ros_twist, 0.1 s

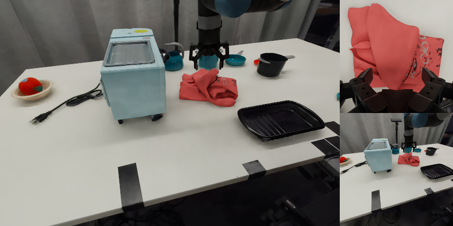R 698 23 109, 2 -12 -99, -52 -85 9, 85. Camera 150 406 405, 73 -28 -63, -38 -92 -3

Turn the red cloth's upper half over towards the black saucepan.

twist: {linear: {x: 0.007, y: -0.003, z: -0.043}, angular: {x: 0.08, y: 0.00, z: -0.02}}
gripper: {position: 0.085}
